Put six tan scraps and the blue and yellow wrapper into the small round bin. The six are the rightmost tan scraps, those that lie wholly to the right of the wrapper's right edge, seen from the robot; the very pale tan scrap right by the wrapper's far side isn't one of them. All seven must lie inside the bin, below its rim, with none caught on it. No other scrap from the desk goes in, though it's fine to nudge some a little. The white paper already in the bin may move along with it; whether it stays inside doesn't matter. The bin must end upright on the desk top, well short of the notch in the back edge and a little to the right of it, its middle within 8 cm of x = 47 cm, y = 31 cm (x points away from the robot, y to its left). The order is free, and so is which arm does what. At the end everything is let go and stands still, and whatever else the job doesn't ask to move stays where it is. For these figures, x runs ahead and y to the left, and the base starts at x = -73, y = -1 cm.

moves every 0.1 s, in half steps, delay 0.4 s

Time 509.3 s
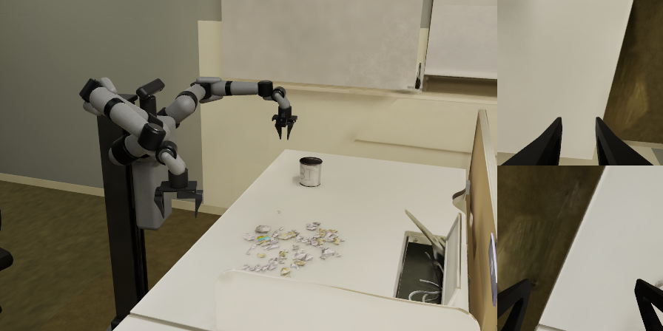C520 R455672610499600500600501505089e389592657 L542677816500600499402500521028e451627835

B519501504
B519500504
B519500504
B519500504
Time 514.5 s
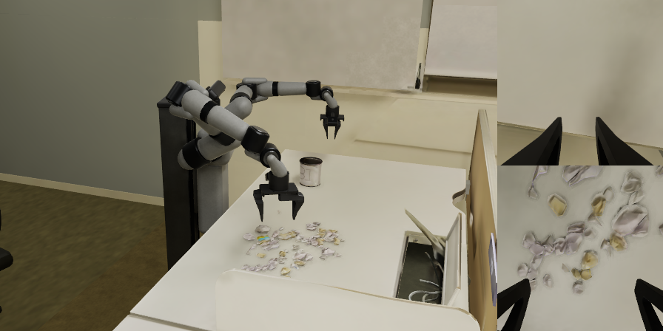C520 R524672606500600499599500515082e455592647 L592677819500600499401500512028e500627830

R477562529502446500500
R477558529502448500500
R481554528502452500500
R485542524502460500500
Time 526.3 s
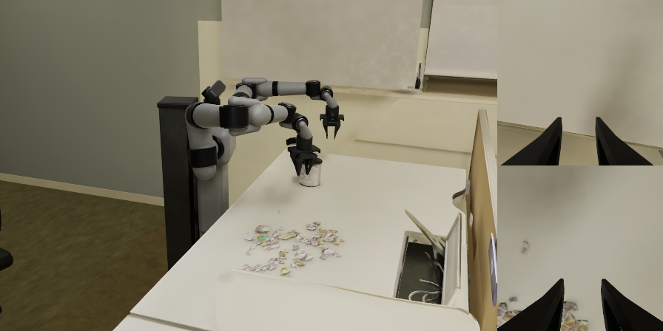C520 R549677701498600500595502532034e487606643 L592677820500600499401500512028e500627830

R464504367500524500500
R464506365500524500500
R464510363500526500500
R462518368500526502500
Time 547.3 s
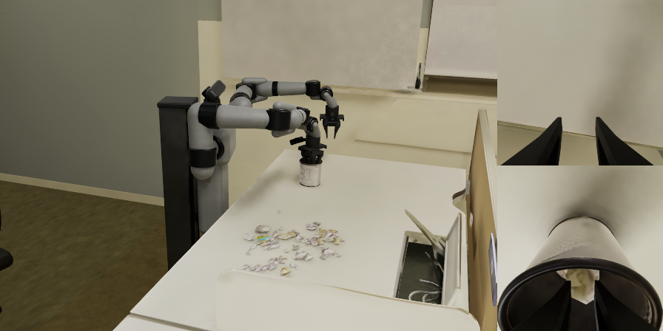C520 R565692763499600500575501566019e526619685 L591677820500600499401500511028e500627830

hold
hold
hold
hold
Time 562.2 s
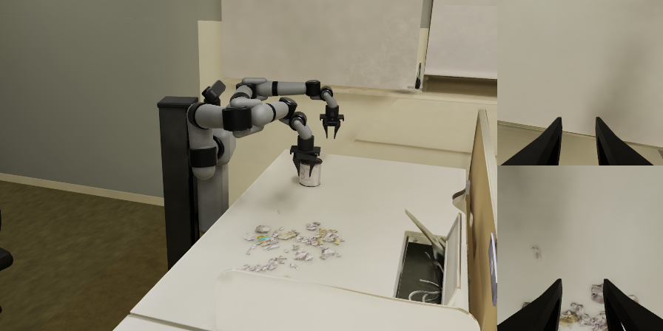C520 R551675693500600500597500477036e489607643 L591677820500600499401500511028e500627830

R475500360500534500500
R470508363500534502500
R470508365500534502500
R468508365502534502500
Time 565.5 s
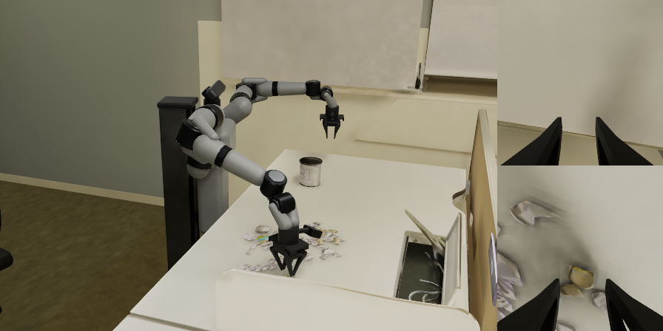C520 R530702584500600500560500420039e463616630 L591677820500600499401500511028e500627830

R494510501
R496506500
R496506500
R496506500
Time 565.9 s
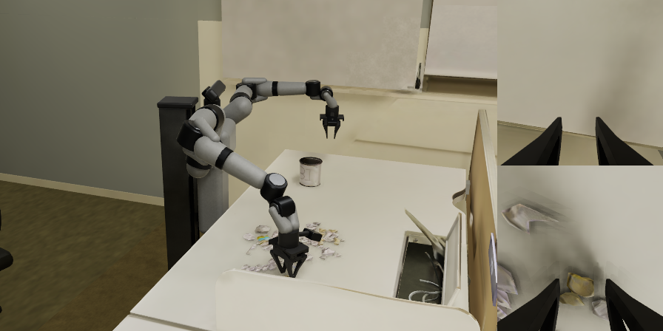C520 R531705584500600500560500420039e464616630 L591677820500600499401500511028e500627830

R496504500500502502495
R496502500500502502495
R496502502500500502490
R494502501500500502490
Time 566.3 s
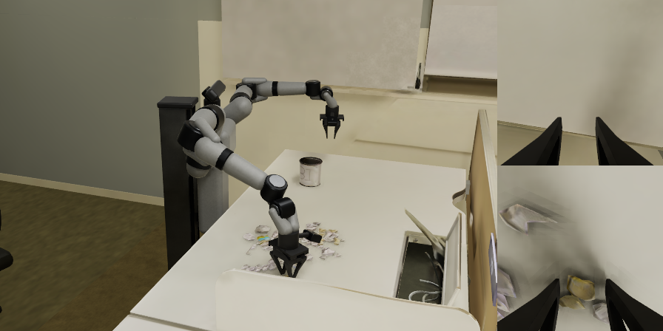C520 R530705584500600500560500420039e464616630 L591677820500600499401500511028e500627830

R496502500500500502490
R498500500500500500490
R498498500500500500490
R498498500500500500495
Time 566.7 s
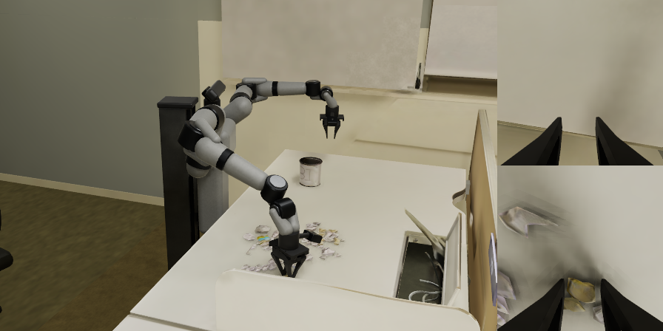C520 R531706584500600500560500420028e464617630 L591677820500600499401500511028e500627830

R498498498500500500495
R498500498500500500495
R498500500500500500505
hold
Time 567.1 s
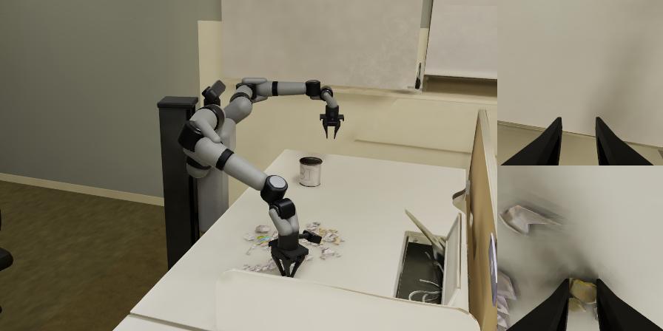C520 R530706584500600500560500420023e464617630 L591677820500600499401500511028e500627830

hold
R500476500
R500454500
R507416523
R512392547
R524394584
R524410604
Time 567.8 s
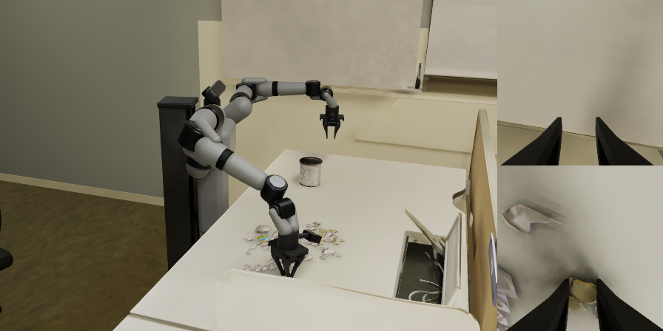C520 R530704584499600501560501420023e462615631 L591677820500600499401500511028e500627830

R528430621500494498500
R527444626500488500500
R526460632500476500500
R530470637500466500500
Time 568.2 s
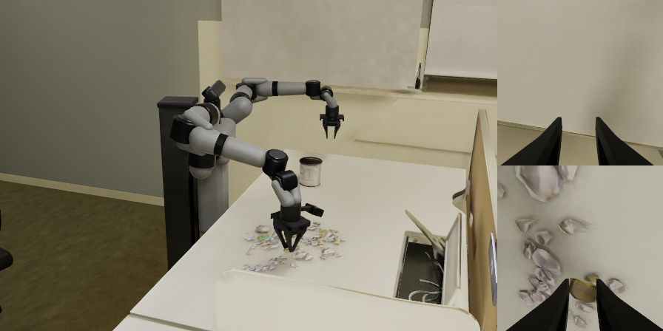C520 R532687596499600500559501419023e457612633 L591677820500600499401500511028e500627830

R528482638500464500500
R528486638500466500500
R529488642502466500500
R531486641500466498500
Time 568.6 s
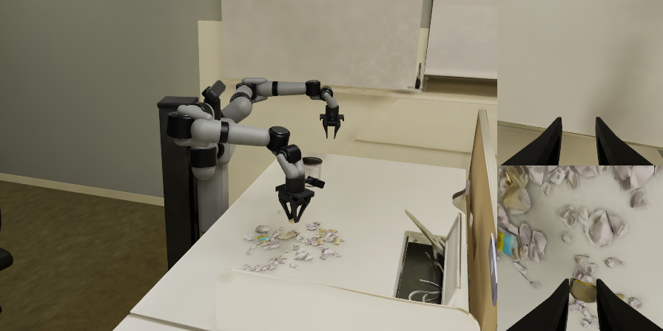C520 R537678622499600500568501426023e455609635 L591677820500600499401500511028e500627830

R533484641500466496500e572498498
R533484641500466496500e585498502
R529494640500466500500
R523498642500466504500
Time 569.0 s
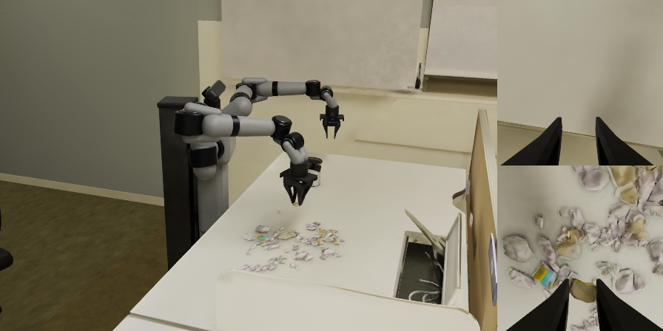C520 R542677652498600501584502446023e463608636 L591677820500600499401500511028e500627830

R531488645500464500500
R530490648500464500500
R527492644500464500500
R527490644502464500500
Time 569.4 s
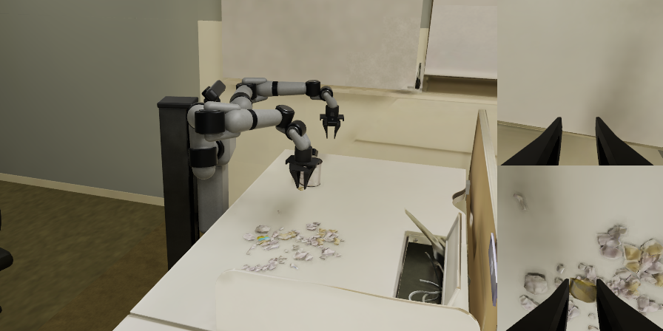C520 R548674676499600500593501464023e477607637 L591677820500600499401500511028e500627830

R525488646502466500500
R525486646500466500500
R524488648500464500500
R524484650502462498500
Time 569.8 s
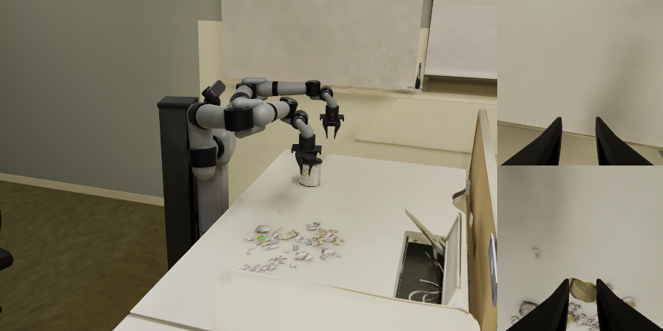C520 R554673708499600500600501491023e500607649 L591677820500600499401500511028e500627830

R522486650502462498500
R519490647500462500500
R515514629500468500500
R511534611500474500500
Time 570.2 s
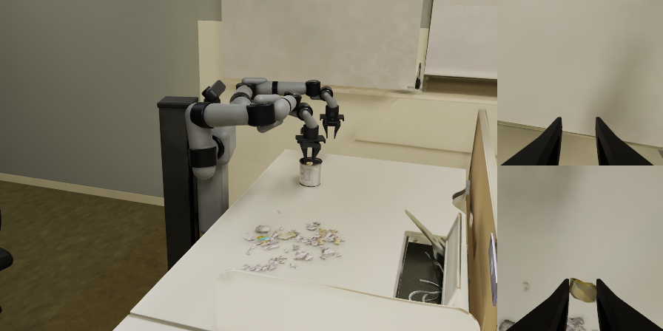C520 R559672731499600499600501510023e514608664 L591677820500600499401500511028e500627830

R502560566500486502500e522530554
R495580527
R495572507
R499554506
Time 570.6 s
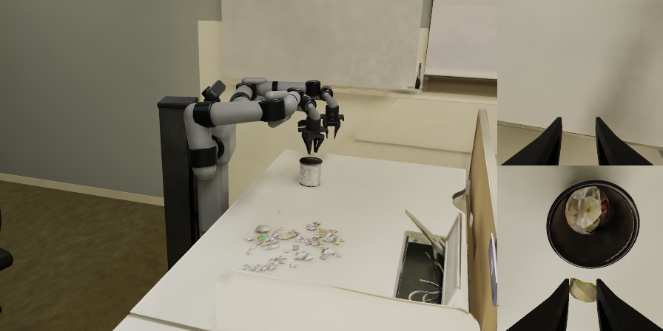C520 R564673757500600499595500532023e522610683 L591677820500600499401500511028e500627830

R499536506
R500526504
R502510504
R502500504
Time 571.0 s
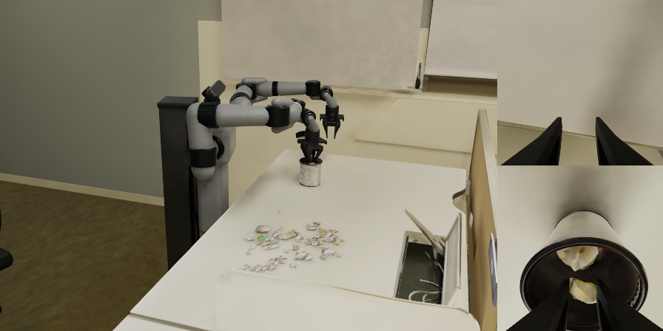C520 R564689763499600499593502536023e526617689 L591677820500600499401500511028e500627830

R502496504
R502496504
R502496504
hold
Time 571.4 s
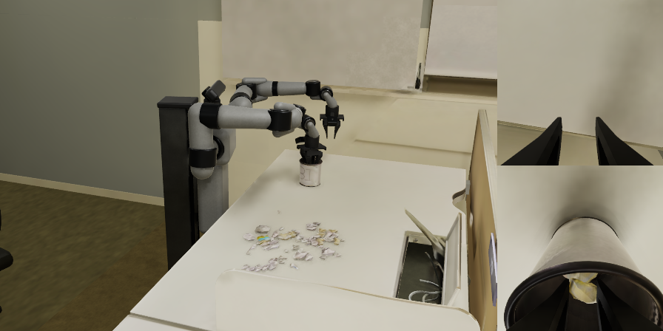C520 R564692763498600499593502536023e527620690 L591677820500600499401500511028e500627830

hold
R500498500502500500514
R500498500502500500510
R500498500500500500505
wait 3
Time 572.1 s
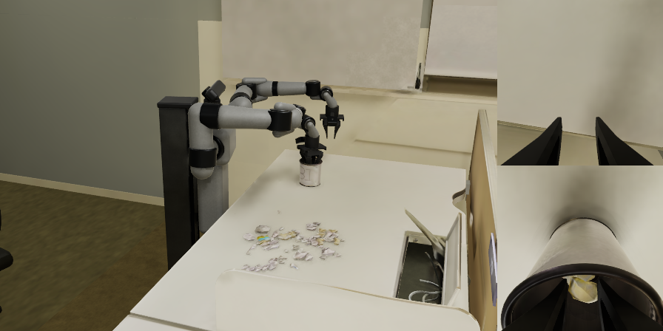C520 R564693763499600499593501536029e527620690 L591677820500600499401500511028e500627830

R500476500
R500454500
R497416490
R495392478
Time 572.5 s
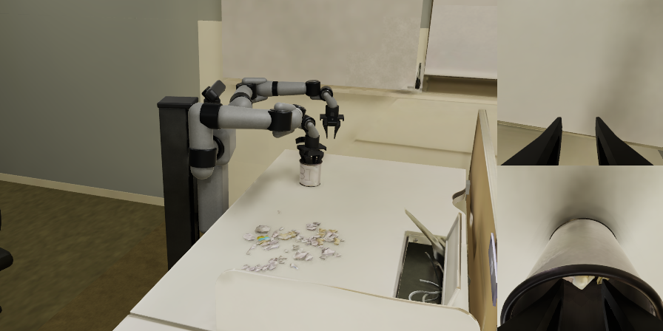C520 R564693763499600499593501536032e527620690 L591677820500600499401500511028e500627830

R486416431500496500500
R477452388500492500500
R473492354498494504500
R476504350498496502500
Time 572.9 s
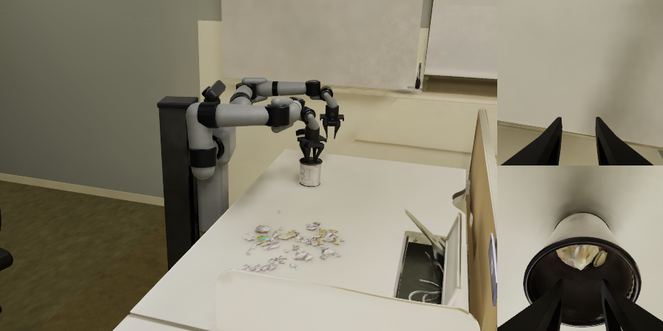C520 R564681763499600500593501536032e525615687 L591677820500600499401500511028e500627830

R471510354498496502500
R471510360500494502500
R475508360500494500500
R475508358500496500500
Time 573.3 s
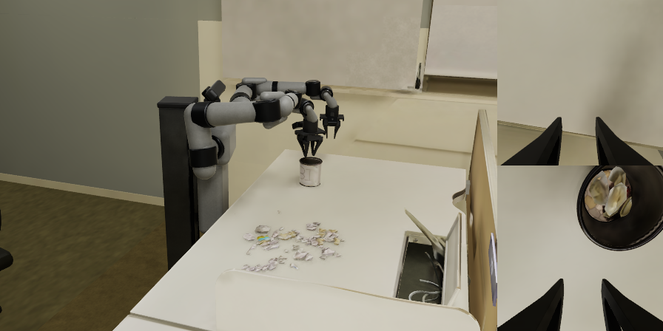C520 R560672743500600500591500542032e515607669 L591677820500600499401500511028e500627830

R471510358500496502500
R469508359500496502500
R465510357498496502494
R463510359500494502495
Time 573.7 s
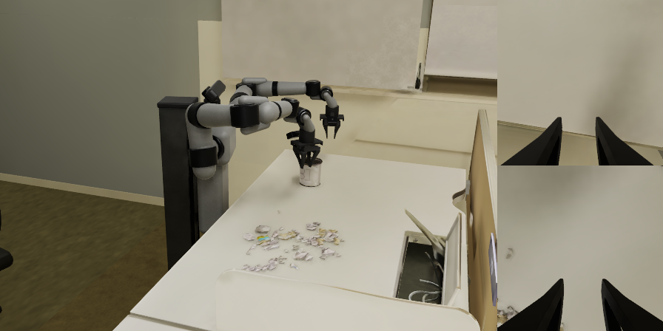C520 R553674712500600500588500548032e494606647 L591677820500600499401500511028e500627830

R464512361500494504500
R463512359500496504500
R465512357498496502500
R463512359498496504500
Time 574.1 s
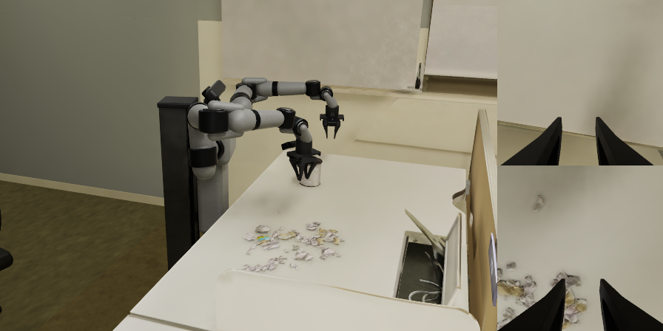C520 R549675688501600500585499552028e475607637 L591677820500600499401500511028e500627830

R464514363500496504500
R464514363500496502500
R464512365500494502500
R468508367502494500500
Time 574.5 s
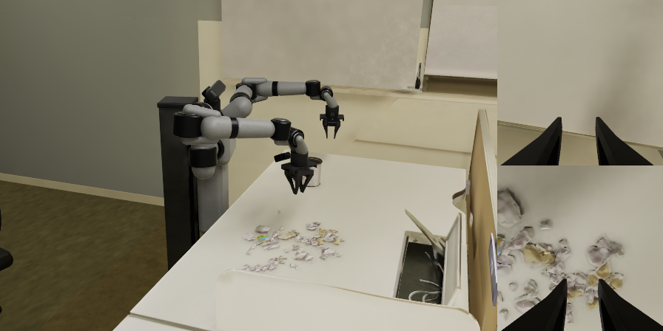C520 R543676661501600500582499558026e458609635 L591677820500600499401500511028e500627830

R468516369502494500500
R467524371500494502500
R467538375500494504500
R470546381
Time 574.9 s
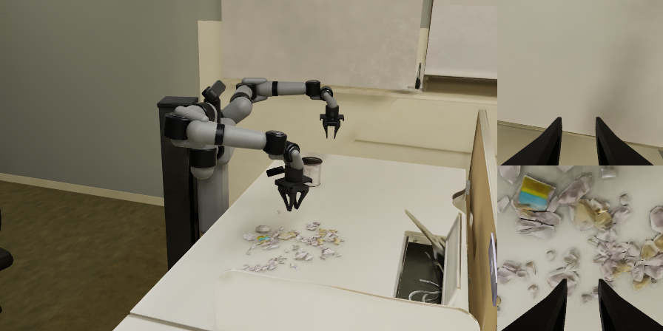C520 R536678630500600500578500562026e453610634 L591677820500600499401500511028e500627830

R474558398
R477562408
R482558430
R486554447
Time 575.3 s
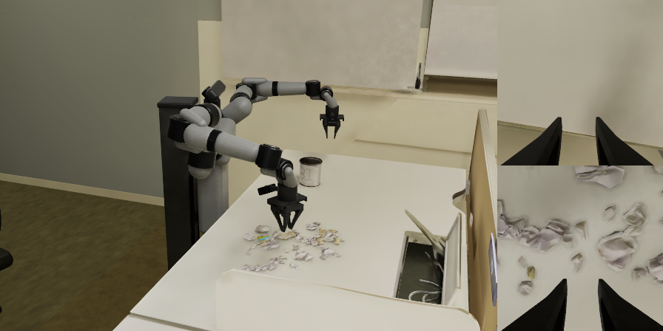C520 R529684602500600498577501564026e458612632 L591677820500600499401500511028e500627830

R490540467
R493528479
R495514493
R498506502
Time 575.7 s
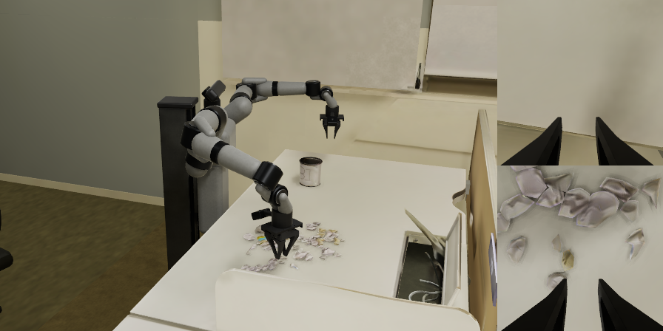C520 R526693586500600498577501564026e466616629 L592677820500600499401500511028e500627830

R501502506
R501502506
R501502506
R501502506
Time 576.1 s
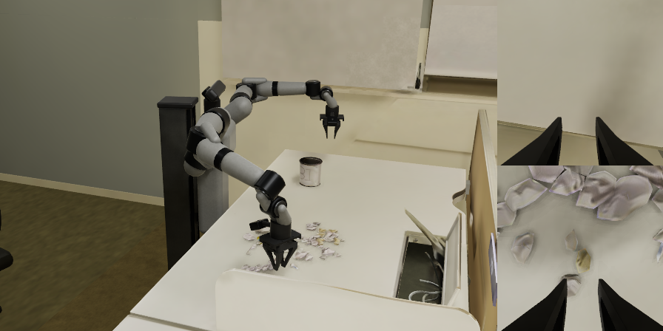C520 R524697582499600499577501564026e470619628 L592677820500600499401500511028e500627830

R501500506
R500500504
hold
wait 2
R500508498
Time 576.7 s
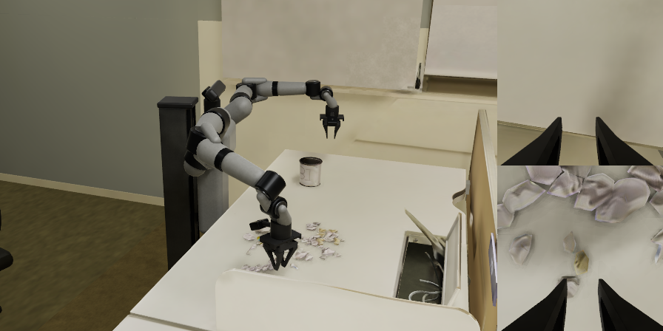C520 R525698582499600499576501565026e470620627 L592677820500600499401500511028e500627830

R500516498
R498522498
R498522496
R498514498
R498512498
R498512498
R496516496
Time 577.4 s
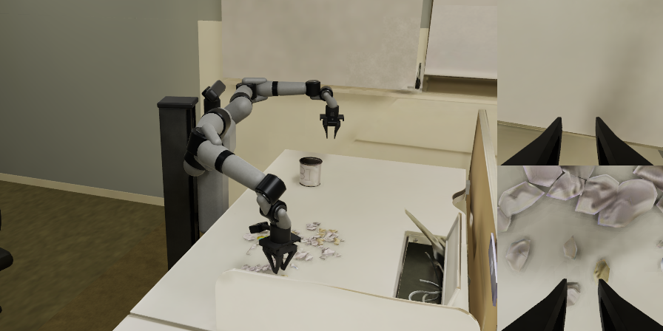C520 R524701582499600500576501565026e471620627 L592677820500600499401500511028e500627830

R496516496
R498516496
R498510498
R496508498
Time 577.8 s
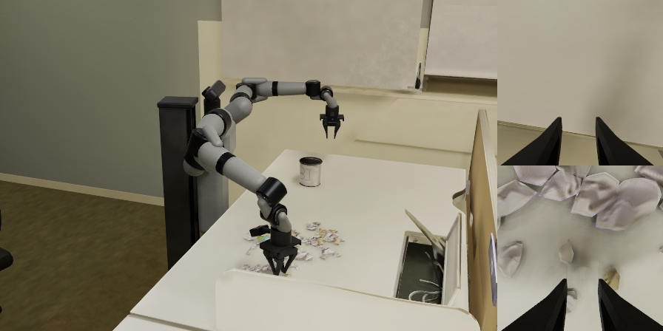C520 R525703583499600500576500565026e471621627 L592677820500600499401500511028e500627830

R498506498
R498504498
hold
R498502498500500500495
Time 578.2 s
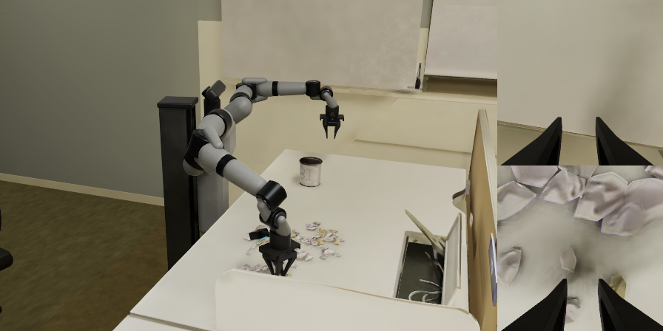C520 R524705582499600500576501565026e471622627 L592677820500600499401500511028e500627830

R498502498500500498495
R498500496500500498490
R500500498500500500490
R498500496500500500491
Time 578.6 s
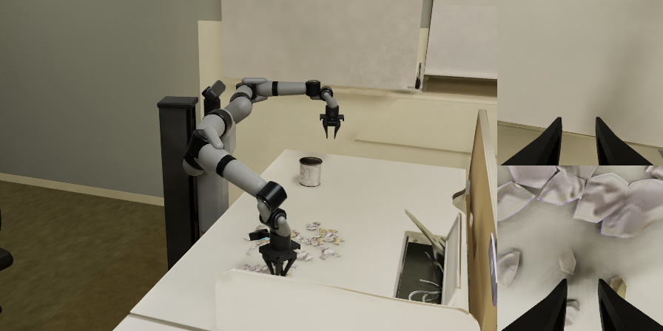C520 R524706582499600500576501565025e471622627 L592677820500600499401500511028e500627830

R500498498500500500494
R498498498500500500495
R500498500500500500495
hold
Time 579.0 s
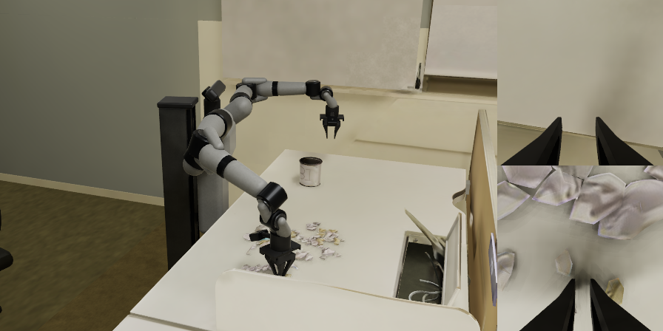C520 R525706583500600500576500565011e471622627 L592677820500600499401500511028e500627830

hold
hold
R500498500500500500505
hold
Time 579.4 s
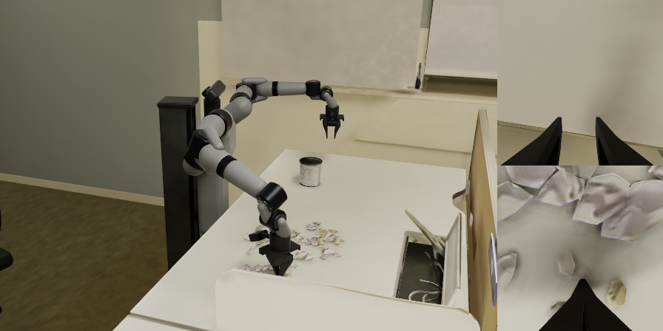C520 R524706583500600500576500565000e471622627 L592677820500600499401500511028e500627830

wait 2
R500478500500500500528
R500458500500500500528
R519450506498498498519
R538452514
R536472516500496498500
R534490518
R517498510
R508498503
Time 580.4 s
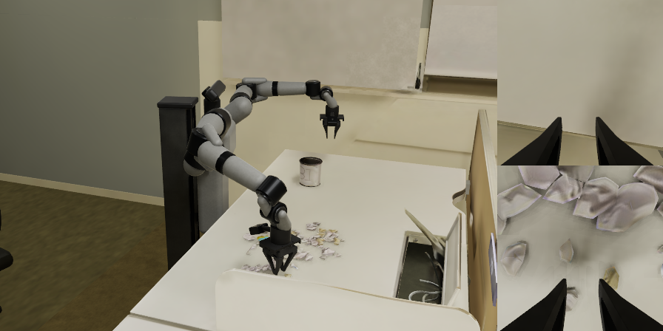C520 R526699583499600500576501565027e471621627 L592677820500600499401500511028e500627830

R502496498
hold
hold
hold
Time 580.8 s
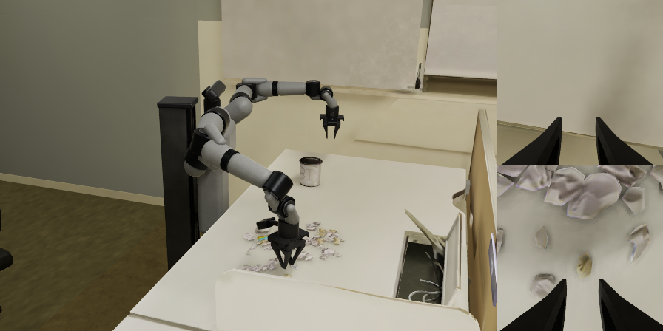C520 R530698586500600500574500567027e473620627 L592677820500600499401500511028e500627830

R504506502
R507514505
R504520504
R498526500
R496520500
R498516502
R500516502
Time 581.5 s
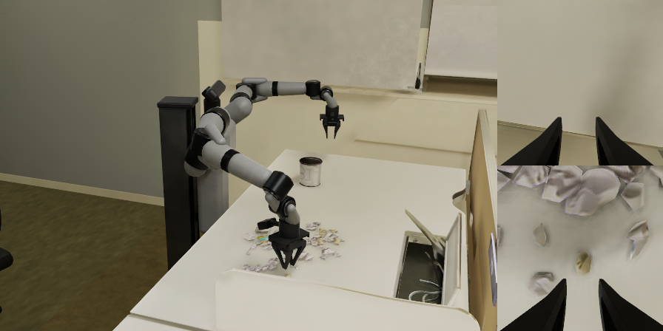C520 R531699585500600500575500566027e473621627 L592677820500600499401500511028e500627830

R498518502
R498518502
R498518500
R498512500
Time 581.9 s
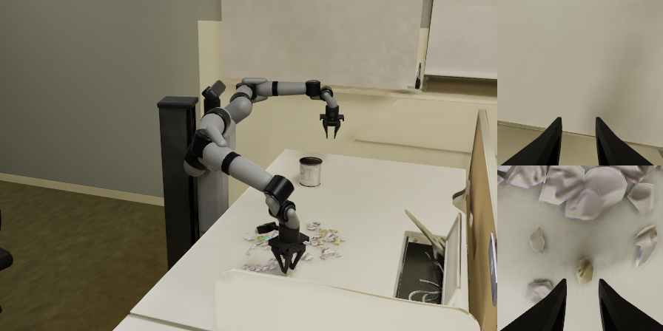C520 R531702585500600500575500567027e473622627 L592677820500600499401500511028e500627830

R500510502
R500508504
R500508504
R500506502
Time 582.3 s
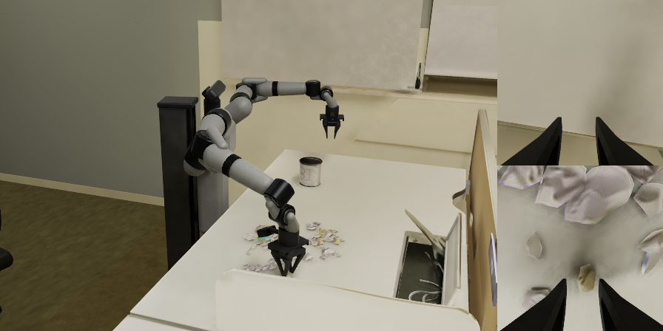C520 R530705585500600500575500566027e474622627 L592677820500600499401500511028e500627830

R500504500500500500495
R500504502500500500495
R500504502500500500490
R500502502500500500490
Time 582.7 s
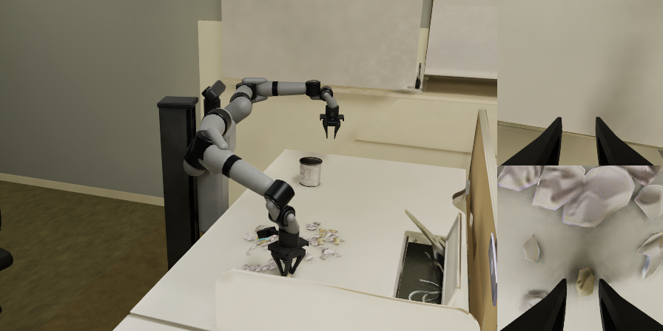C520 R530705585500600500575500567027e474623627 L592677820500600499401500511028e500627830

R500500502500500500491
R500500500500500500494
R500500500500500500494
R500500500500500500495
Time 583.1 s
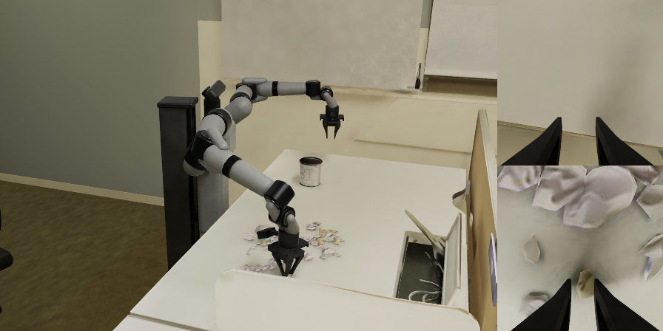C520 R530706585500600499575501567016e474623627 L592677820500600499401500511028e500627830

R498500500500500500495
R498500500500500500505
hold
hold
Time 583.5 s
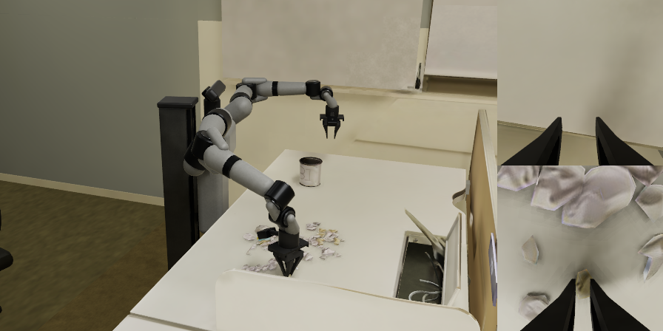C520 R531706585500600500575500567012e474623627 L592677820500600499401500511028e500627830

hold
R498478500
R500456500
R505418524
